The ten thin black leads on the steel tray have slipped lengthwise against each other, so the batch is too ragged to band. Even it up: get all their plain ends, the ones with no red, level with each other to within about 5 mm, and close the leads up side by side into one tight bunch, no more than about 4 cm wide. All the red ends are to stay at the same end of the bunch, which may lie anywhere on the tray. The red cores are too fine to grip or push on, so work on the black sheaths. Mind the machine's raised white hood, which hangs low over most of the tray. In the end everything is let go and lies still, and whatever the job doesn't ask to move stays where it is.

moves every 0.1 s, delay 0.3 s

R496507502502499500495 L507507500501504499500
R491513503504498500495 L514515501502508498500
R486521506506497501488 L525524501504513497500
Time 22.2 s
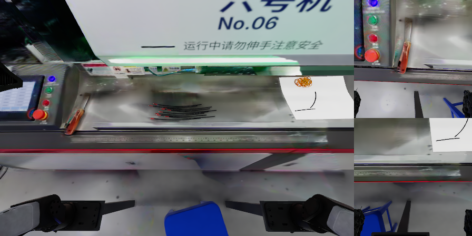C562 R610565284501589547600500499094 L406565302498588547600500505094

R482520509510497500491 L533524502507518496500
R487513511511498500495 L530514504508516496500
R488513515512499500489 L530512507510517496500
R488514518513500500489 L533516509510518495500
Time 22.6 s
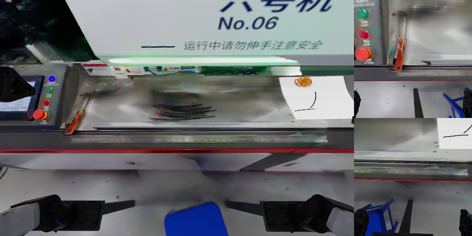C562 R607572283497589546600501503084 L410573301502589545600499498094

R485517517513499500494 L535520507509518495500
R485515518514499500489 L536519508509519494500
R486513521515500501489 L537517510511520494500
R487512522514500501494 L536516509510519494500
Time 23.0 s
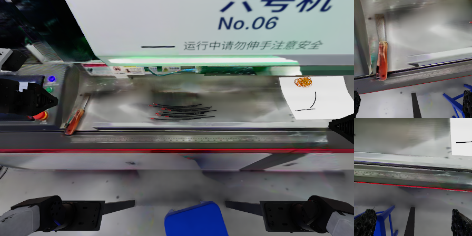C562 R601580285494586551600502509071 L418581301512588547598496482094

R486512523514500501489 L538516509510520494500
R485511524515500501489 L539515511511520493500
R485510523515500501494 L538514510511519493500
R484509525516500502489 L539514510511520493500
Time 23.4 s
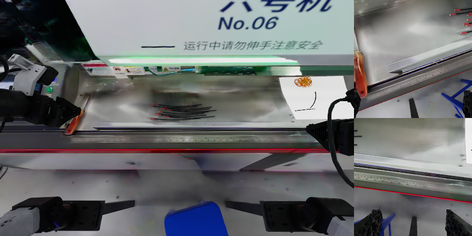C562 R595589287490582557599502514058 L428590302524585547593493465094

R483508527517500502490 L540514511511520493500
R484506526516500502495 L539514511510519493500
R483505528516500503489 L540517512509520493500
R482503530517500503489 L541518513508520493500
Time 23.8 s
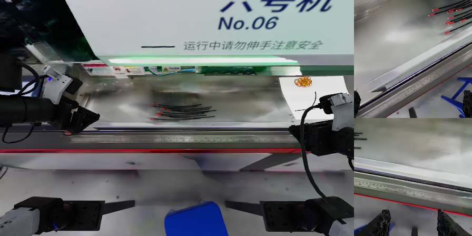C562 R588598291487578562598502519043 L438598303536581546585491449094

R482503529517500503494 L540516512508520493500
R481503529517500503489 L541516512508520492500
R480503531517500504490 L543515512509521492500
R481502531516500504495 L541515511508520492500
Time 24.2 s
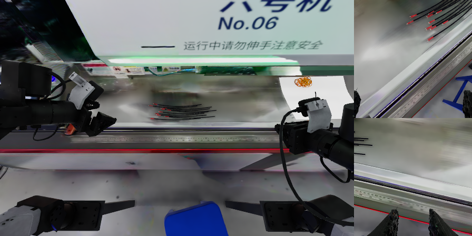C562 R582605296483572568597501523031 L449606306547578542575491434094

R479500532517499504489 L543514511508520492500
R478498534518499505489 L543513511509521492500
R478496532518499505494 L542512510508520492500
R478495533518498505489 L543511512508521491500
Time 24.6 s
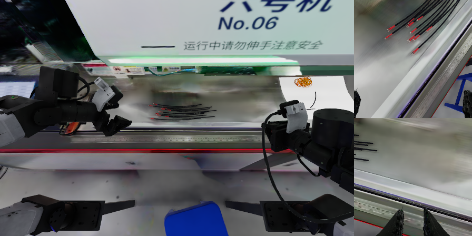C562 R577613301481567572596499527019 L460613309557574536561491421094

R476491535519498506489 L544508514509521491500
R476491534519498506500 L544502517509520491500
R475491534519497506500 L546497520511521490500
R475489535520497506500 L547496522511522489500
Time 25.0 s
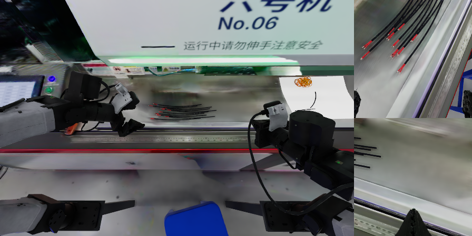C562 R571621307477562575595498531001 L470622311565571526546490412094

R476487534520497506500 L545498519509521490500
R477485532520497505500 L542499515508520491500
R478481530519497505500 L537497511507518492500
R480479528518497505500 L532495510506516492500
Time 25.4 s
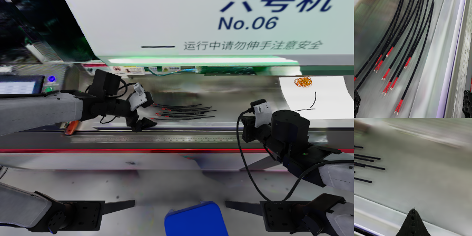C562 R564627315474557578594498533000 L482627317573566518529494404094

R482476526517497505500 L527495508504514493500
R483473524516498505500 L521496504502511494500
R484474522514498504500 L518497501501510495500
R485477519512498504500 L516498498500509496500
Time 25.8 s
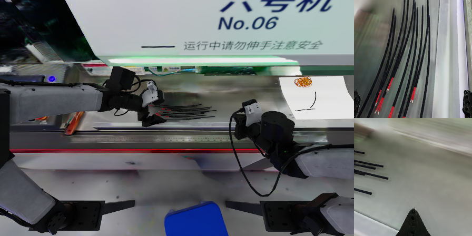C562 R560631320471551581593496536000 L491629322578562511515499401094

R486481518511498503500 L515499499499509496500
R487483516510498503500 L514500498498508496500
R487484516510498503500 L514501498498508496500
R487483516510498503500 L513501496497508497500
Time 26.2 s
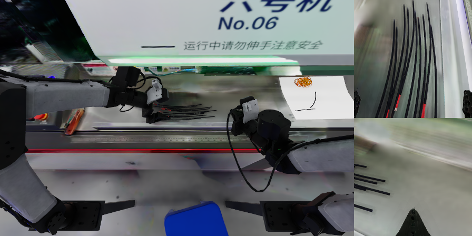C562 R558630323469545584593496537000 L496629324580560509509503400094

R487483514509497503500 L512500495497508497500
R489482512509498503500 L509499494497506497500
R490482510508498502500 L507500493496505498500
R490483509507498502500 L506500493496505498500
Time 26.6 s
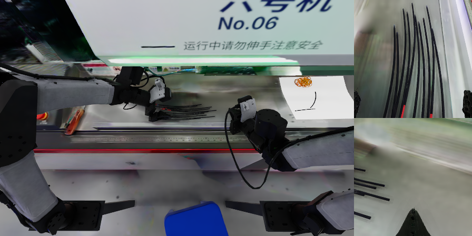C562 R557630325468543584593495537000 L498629326581559506505504400094

R490484509507498502500 L506500493496504498500
R490484509507498502500 L506500493496504498500
R493487507506498502500 L505500493496504498500
R496492504503499501500 L504500494497503498500
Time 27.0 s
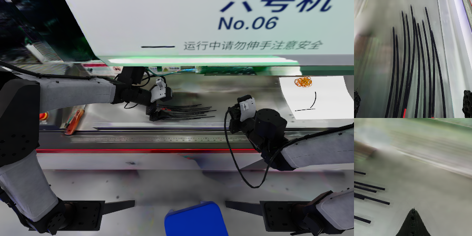C562 R556630326468541585593495537000 L499629326581559505503505400094

R498497501 L502500496498502498500
L501499498
hold
hold
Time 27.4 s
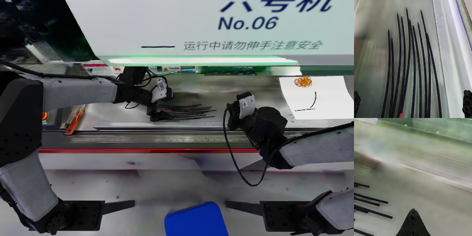C562 R554626328466537587592494538000 L500629325582557502501502400094

hold
hold
R499502506 L502503501500500501500
R497504513 L504505501
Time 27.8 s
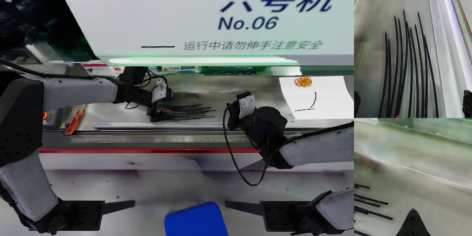C562 R554626328466536587592494538000 L500629324582557500500501400094

R496508522 L507509501500501503500
R496512527500501500500 L508512501500501504500
R496515529 L507515502501501504500
R499515528 L504516503501500505500
R503510521 L501514503501499505500
